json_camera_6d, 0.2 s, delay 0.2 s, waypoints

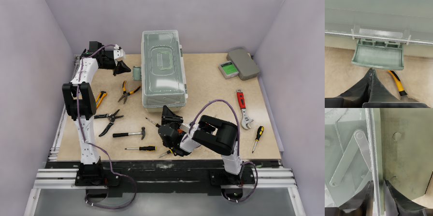R 21 5 985, 13 -81 57, -5 57 82, 14. L -178 -205 1053, 91 -1 42, 19 90 -39, 0. Camera 972, 0 -48 -88
{"right": {"position": [0.021, 0.005, 0.985], "rotation": [0.991, 0.130, -0.035, -0.046, 0.573, 0.818], "gripper": 0.014}, "left": {"position": [-0.178, -0.205, 1.053], "rotation": [0.375, -0.429, -0.821, 0.186, 0.903, -0.387], "gripper": 0.000}}

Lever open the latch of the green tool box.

{"right": {"position": [0.025, 0.007, 0.989], "rotation": [0.986, 0.142, -0.088, -0.010, 0.576, 0.817], "gripper": 0.000}, "left": {"position": [-0.162, -0.206, 1.040], "rotation": [0.260, -0.423, -0.868, 0.099, 0.906, -0.412], "gripper": 0.078}}
